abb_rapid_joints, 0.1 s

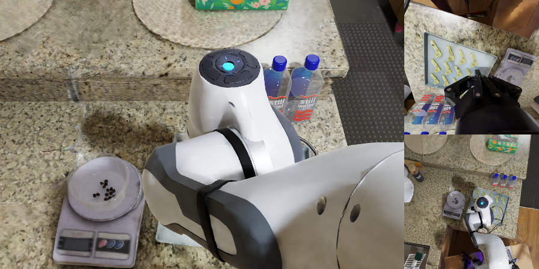R joints -5 -16 6 -150 2 140 12, 437 10 121, 8 -2 -100, 20 98 0, 0. Camera 90 180 812, 55 -24 -80, -37 -93 2
MoveAbsJ [-4.5,-15.7,6.0,-150.1,2.1,139.7,12.0], vmax, fine, tool0;
g_MoveTo 0.0;

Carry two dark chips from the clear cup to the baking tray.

MoveAbsJ [-3.7,-1.8,14.8,-136.0,-4.9,140.3,41.9], vmax, fine, tool0;
